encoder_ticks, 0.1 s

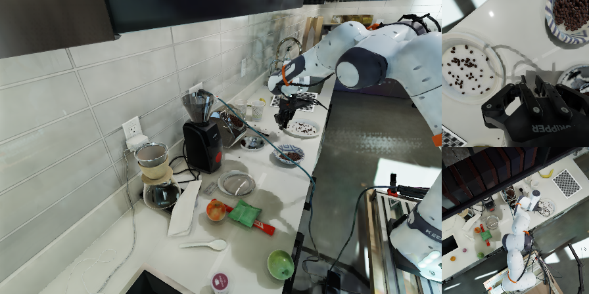R joints -21 46 -29 -87 26 127 -26, 516 -484 78, 0 0 -100, 52 85 0, 28. Camera 348 574 640, 39 -74 -55, -90 -44 -3
1815,2577,1723,1059,2341,3491,1750,28

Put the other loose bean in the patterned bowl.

1766,2670,1732,1205,2354,3440,1798,28
